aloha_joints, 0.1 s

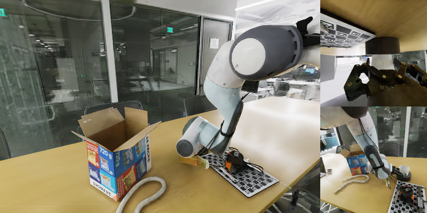R joints 13 50 -10 -102 -110 132 156, 720 -95 65, 62 -68 -39, 75 66 2, 88. Camera 58 430 526, 88 -38 -29, -40 -92 -2
[0.223, 0.867, -0.177, -1.788, -1.923, 2.305, 2.722, 1.00]

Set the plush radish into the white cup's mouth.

[0.223, 0.871, -0.175, -1.781, -1.916, 2.307, 2.709, 1.00]
